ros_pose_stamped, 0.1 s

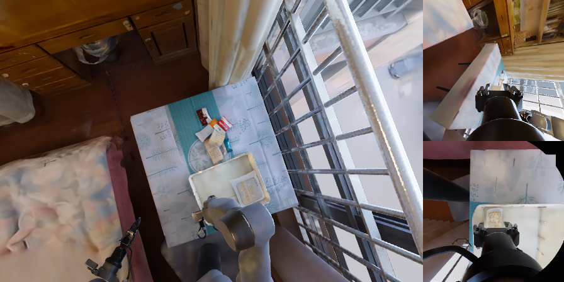R 240 -239 33, -11 3 -99, 96 -27 -12, 74. L 416 48 156, 38 -82 -43, 18 -39 90, 46. Camera 413 -333 1361, 7 -6 -100, -62 -79 1
right_pose: {position: {x: 0.2399, y: -0.2389, z: 0.0326}, orientation: {x: -0.796, y: -0.603, z: 0.037, w: 0.045}}
right_gripper: {position: 0.0742}
left_pose: {position: {x: 0.4161, y: 0.0480, z: 0.1565}, orientation: {x: 0.825, y: 0.183, z: 0.114, w: 0.522}}
left_gripper: {position: 0.0459}

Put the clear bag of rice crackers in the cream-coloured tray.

right_pose: {position: {x: 0.2578, y: -0.2544, z: 0.0583}, orientation: {x: -0.778, y: -0.626, z: 0.033, w: 0.037}}
right_gripper: {position: 0.0737}
left_pose: {position: {x: 0.4160, y: 0.0478, z: 0.1565}, orientation: {x: 0.825, y: 0.182, z: 0.114, w: 0.523}}
left_gripper: {position: 0.0460}
